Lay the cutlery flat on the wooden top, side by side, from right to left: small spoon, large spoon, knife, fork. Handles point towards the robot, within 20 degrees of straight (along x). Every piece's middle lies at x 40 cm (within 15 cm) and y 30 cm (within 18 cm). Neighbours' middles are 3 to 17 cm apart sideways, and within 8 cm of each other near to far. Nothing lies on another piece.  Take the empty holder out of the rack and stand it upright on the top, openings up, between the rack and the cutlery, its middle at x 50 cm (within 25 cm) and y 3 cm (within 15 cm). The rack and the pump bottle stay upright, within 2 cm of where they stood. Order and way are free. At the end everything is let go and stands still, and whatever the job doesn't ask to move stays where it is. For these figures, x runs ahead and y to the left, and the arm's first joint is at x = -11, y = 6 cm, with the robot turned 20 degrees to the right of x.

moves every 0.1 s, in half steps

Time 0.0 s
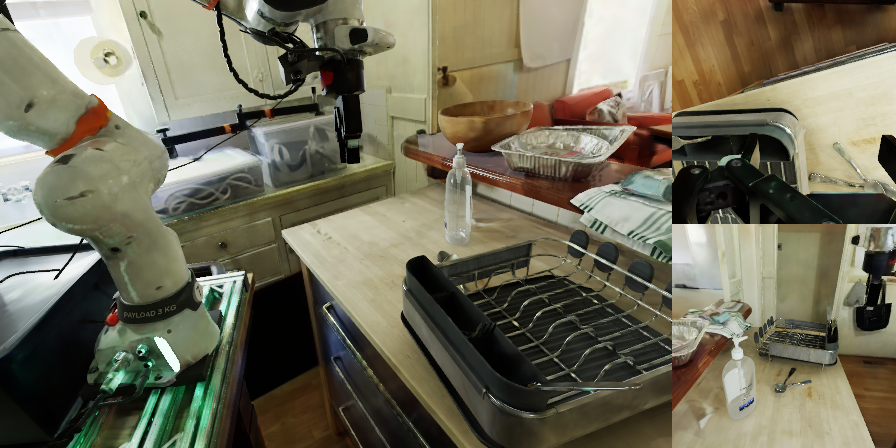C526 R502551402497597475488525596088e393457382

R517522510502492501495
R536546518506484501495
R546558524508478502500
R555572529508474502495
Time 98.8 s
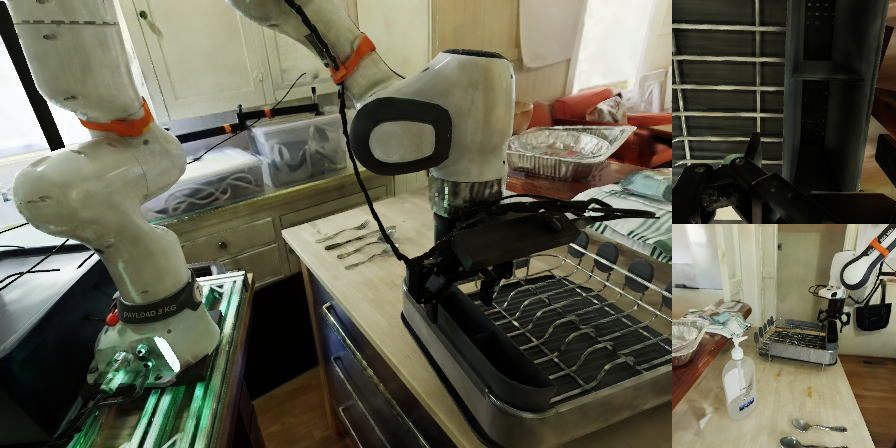C526 R536597356500600500403500474083e445459373

R500500500500498500460
R500500500500498500460
R500500500500500500460
R500500500500500500460
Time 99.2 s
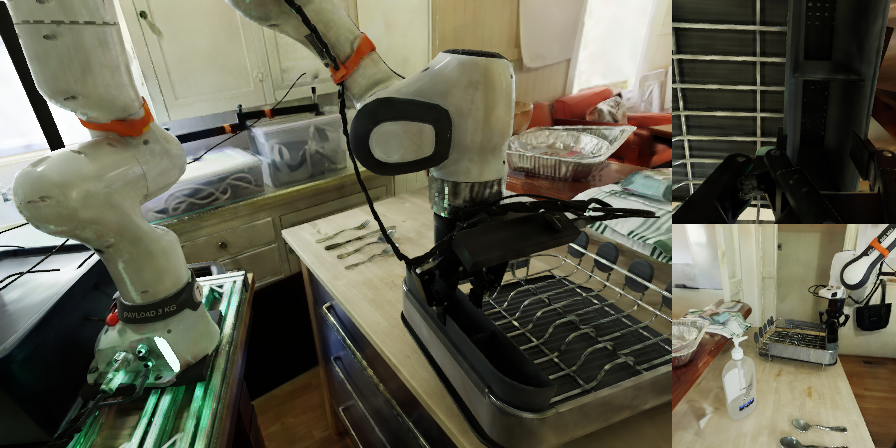C526 R536597356500600500404500473050e445459373

R500500500500500500460
R500500500500500500460
R500500500500500500460
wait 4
R500490500
R500480500
R504458500
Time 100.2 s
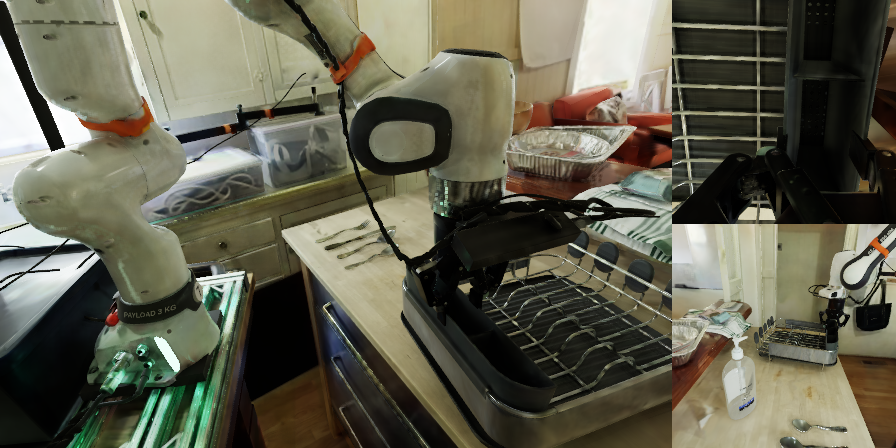C526 R536597356500600500404500473050e444459373

R508438502
R514408503
R519386506
R521372507
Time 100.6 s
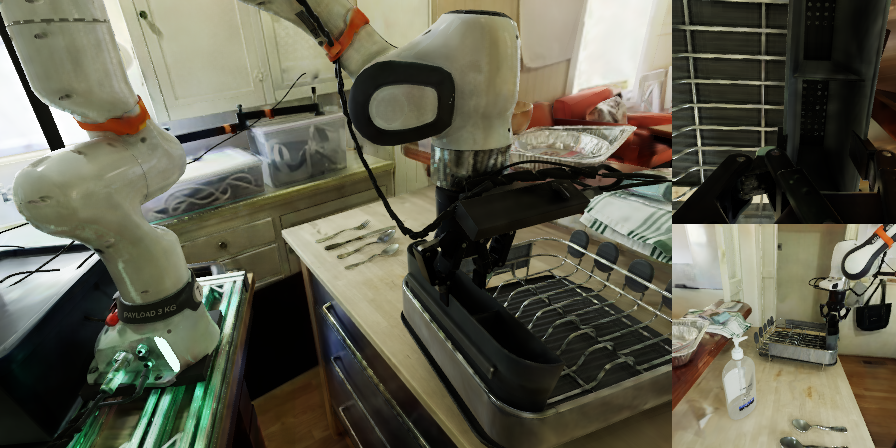C526 R537586355500600500404500473050e439457374

R518366508
R512402507
R508440507
R505474507
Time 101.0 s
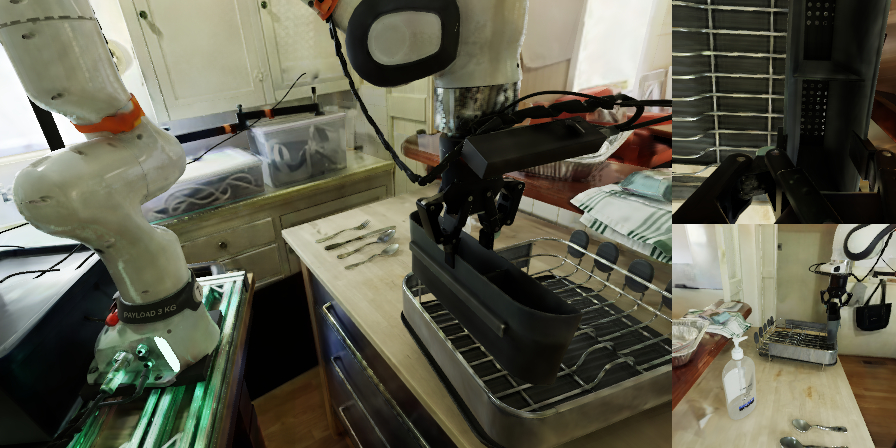C526 R538572355501600499404501473050e432455376

R505492507
R508496507
R510496503
R510498503
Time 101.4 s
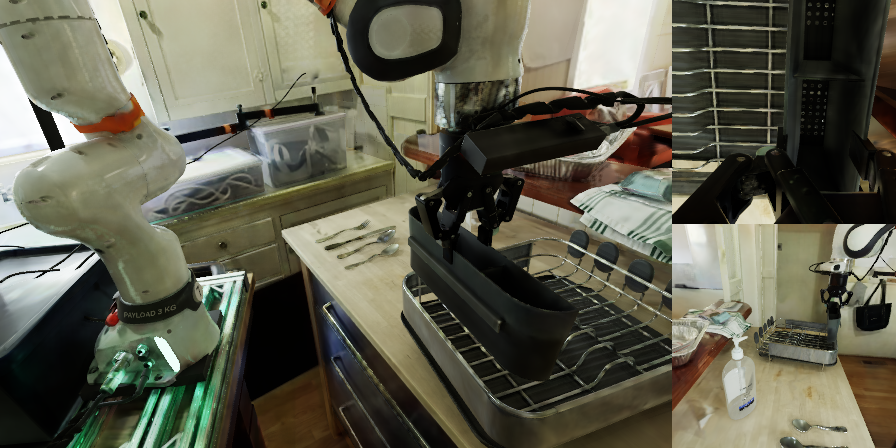C526 R538571356500600500404500473050e432455376

R509502501
R504504500
R503504499
hold
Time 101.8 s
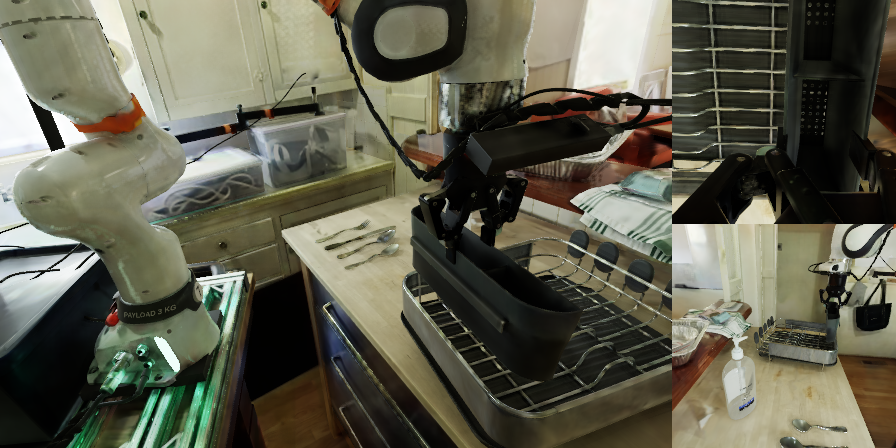C526 R539572356500600500404500473050e433455376

hold
hold
hold
R489490524500514500490
R478482547498528499490
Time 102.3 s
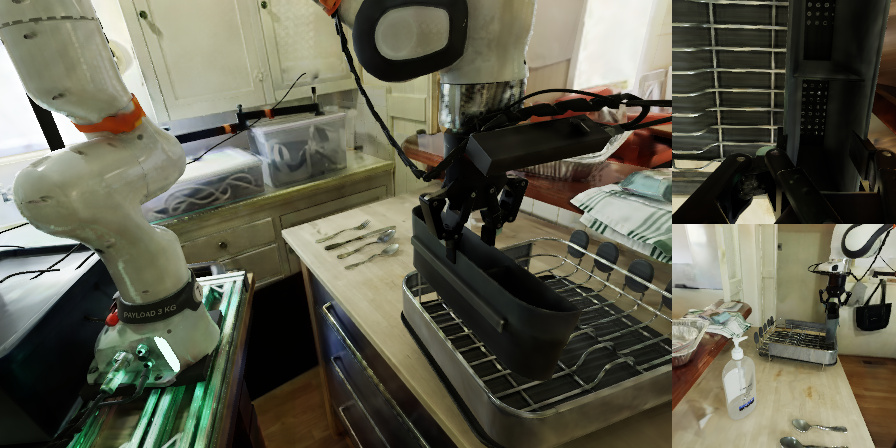C526 R539572357500600501403500476050e432455376

R466474571498542499490
R454466584498548499490
R445464588497552498490
R440464585497554498490
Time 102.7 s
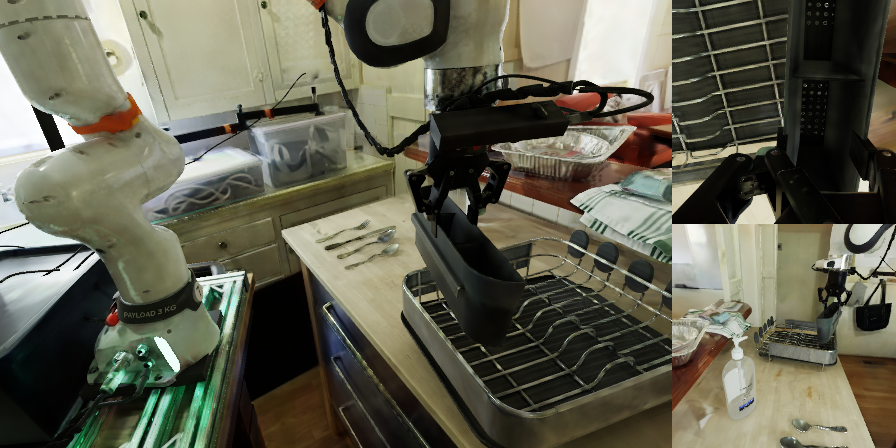C526 R537568370499600501400499497050e428454379

R437466582498556496490
R438468580498556496490
R441472579498558496490
R443476580495558497490
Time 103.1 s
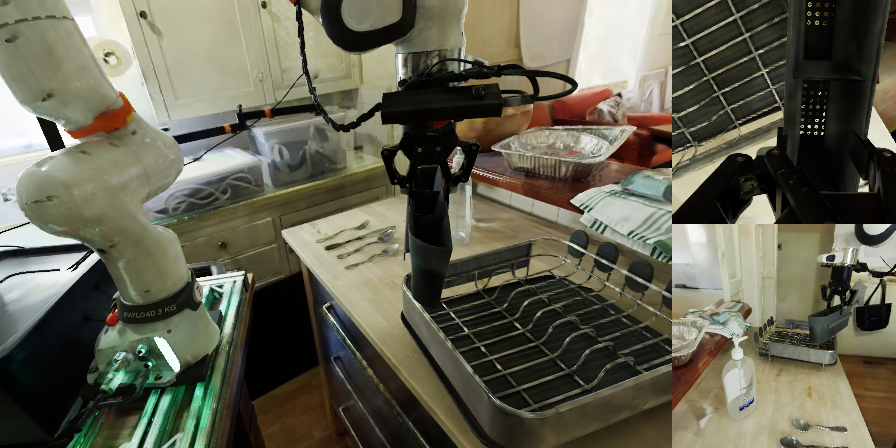C526 R531563384500600501403500523050e419454383

R449486581495560497490
R455492583495560497490
R465506581497562498490
R475516580497562498490
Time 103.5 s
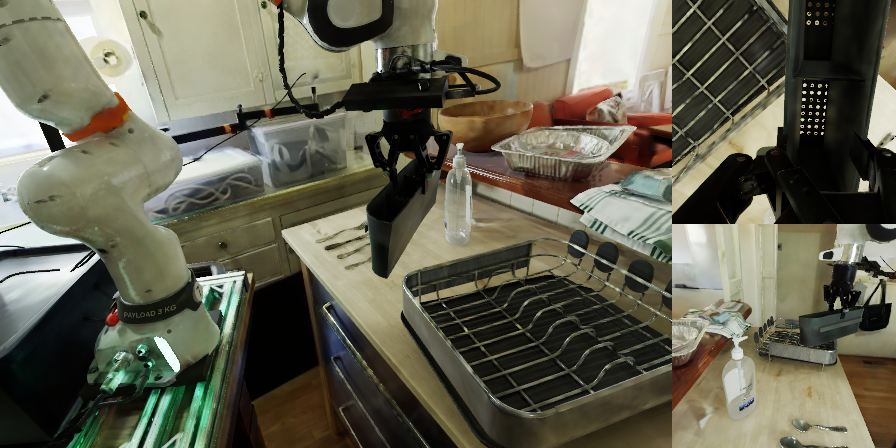C526 R526562398500600500413500550050e415454386

R488534574498558496490
R502546568498556496490
R522564559499550495490
R535578552498544496490
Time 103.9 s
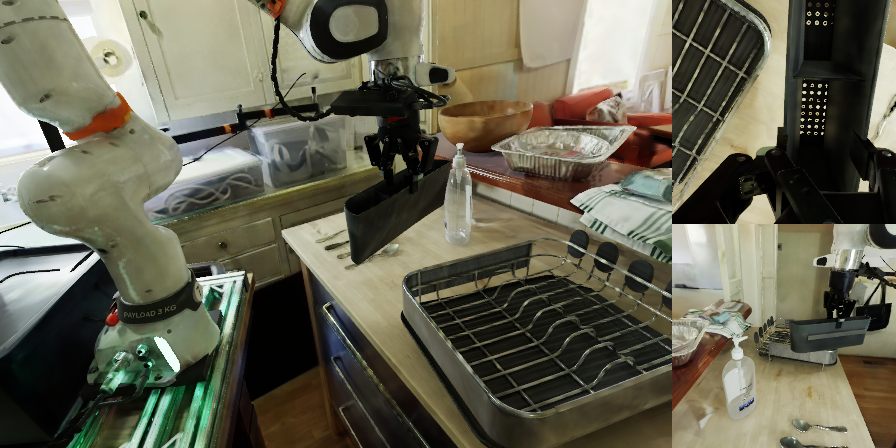C526 R525567410500600499429501570050e418454387

R544584544498538496490
R552588534496534495490
R561586530496530495490
R563584527498528496490
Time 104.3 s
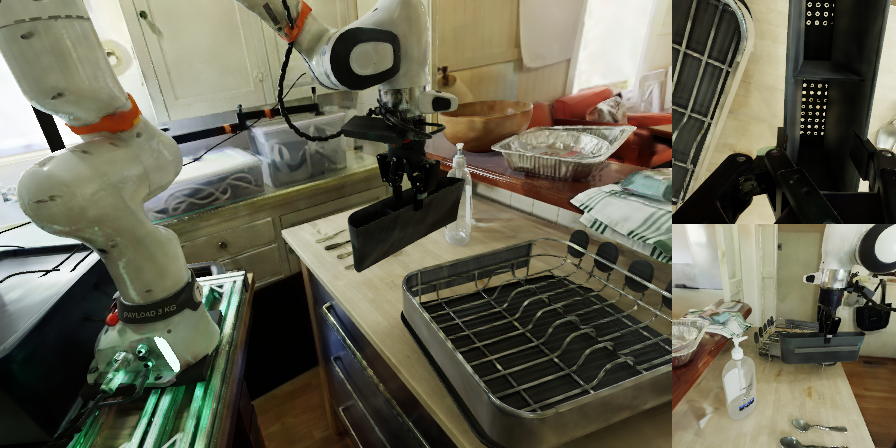C526 R530579417500600499441501581050e430455386

R563586527498526496490
R559590527498524496490
R556592527498524496490
R546592524499518497490
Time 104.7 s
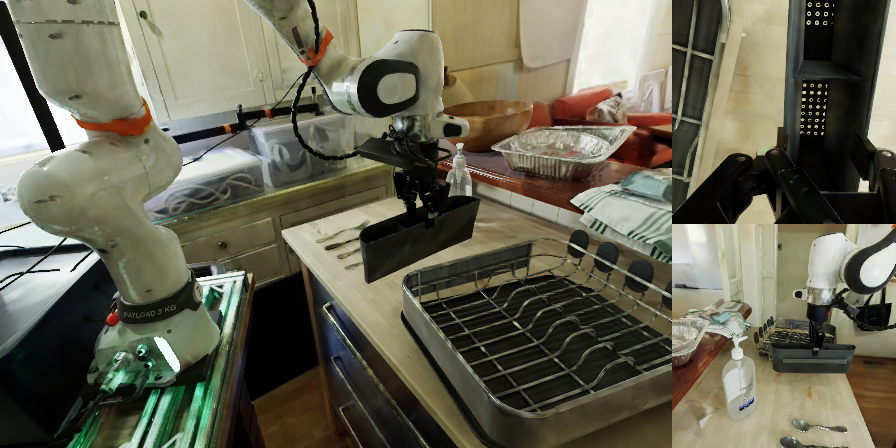C526 R537591420500600498451502587050e445459384

R538586522500514496490
R529574517499510495490
R524560511499508495490
R517548507499504495490
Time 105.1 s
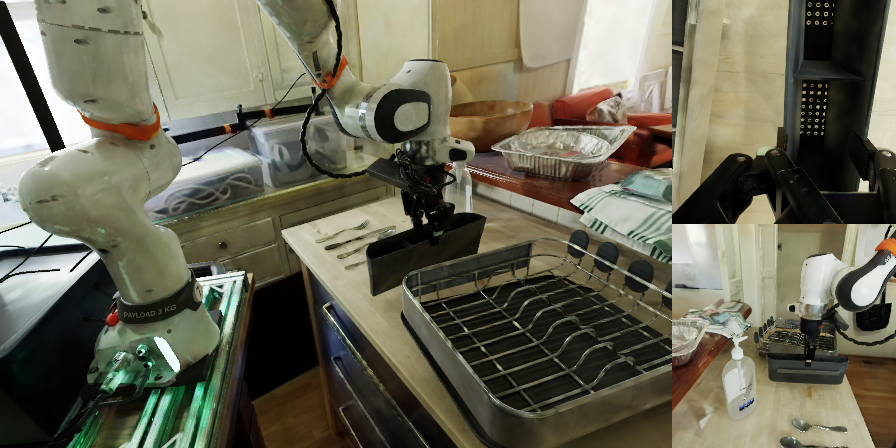C526 R540602423499600499455501589050e456464382

R514538503497504494490
R512532503497502494490
R511526502497502494490
R508524502497502494490
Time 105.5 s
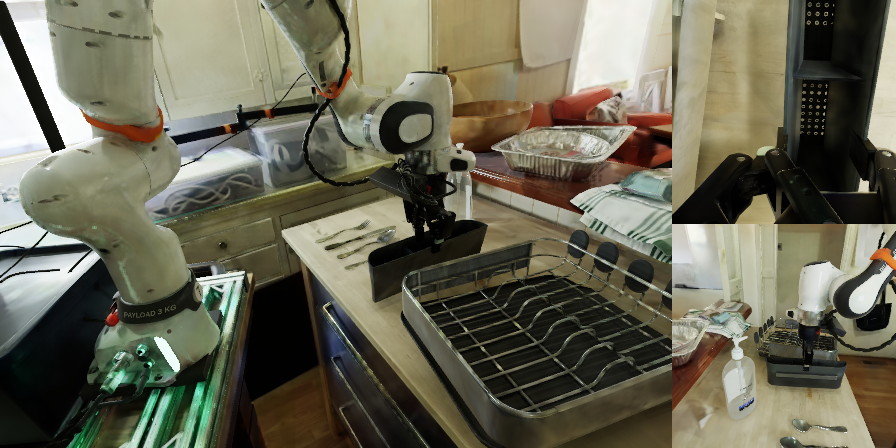C526 R540606423499600498456501590050e460466382

R509520501497502494490
R507520500499500495490
R506520501
R507516500499500495490
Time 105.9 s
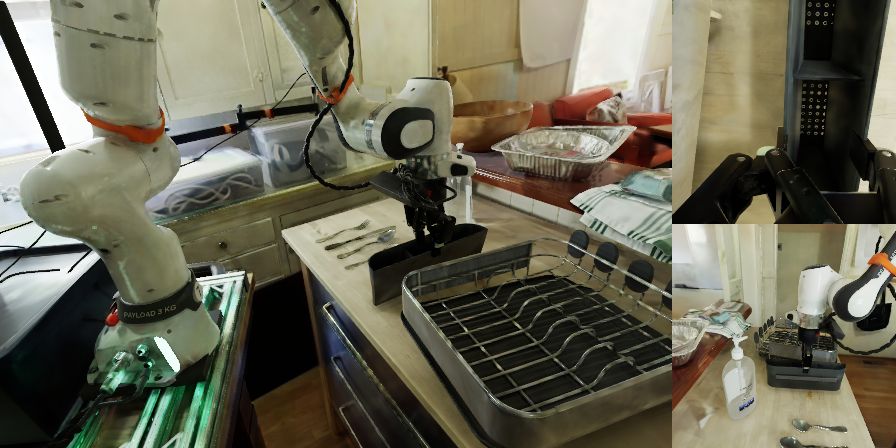C526 R541609423499600499456501590050e461467382

R507512500497500494490
R507508500497500494490
R506506501497500494490
R504504500497500494490
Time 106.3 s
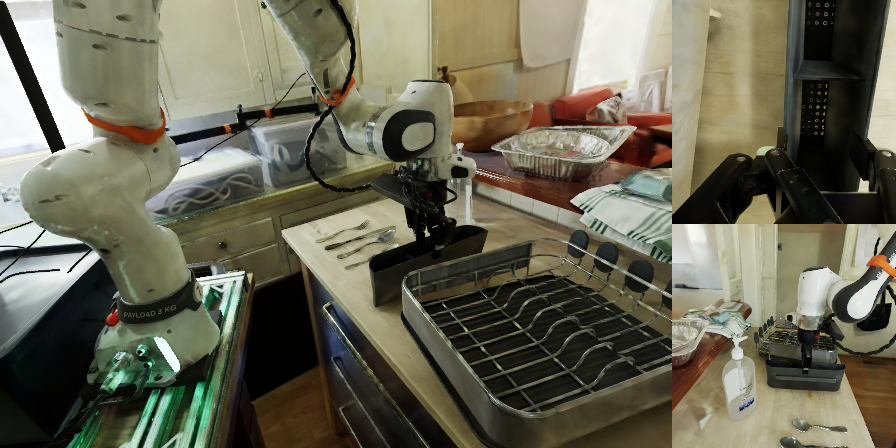C526 R541610423499600498456501590050e462468382

R504504500497500494490
R503504499
hold
hold
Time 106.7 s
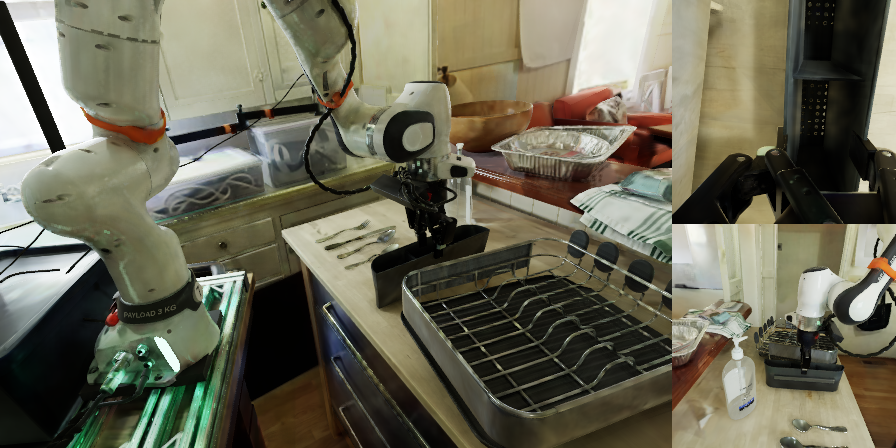C526 R542610424501600497456503590050e462468383

R497500498
R495500497
R497498498
R497498498
R497498498
R497498498
R497498498
R497498498
R497498498
R497498498
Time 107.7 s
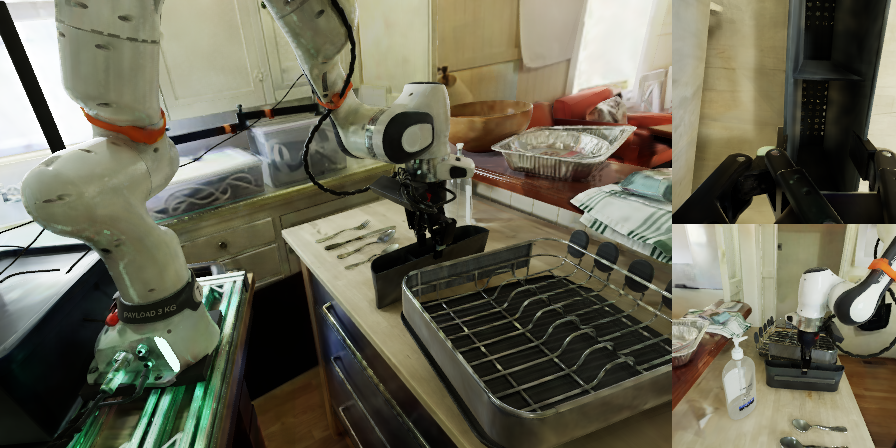C526 R542610423501600497456503590050e462468383

hold
hold
hold
hold
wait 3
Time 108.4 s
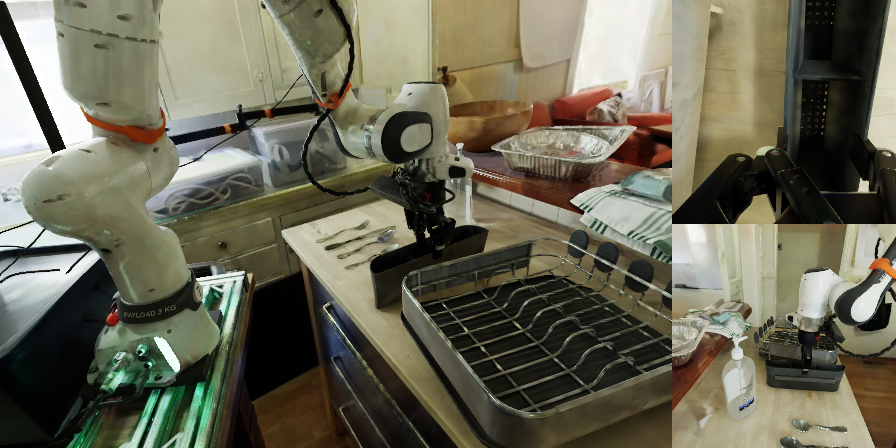C526 R541610423502600497456503590050e462468383

R500500500500500500531
R500500500500500500531
R500500500500500500531
R500502500502500501522
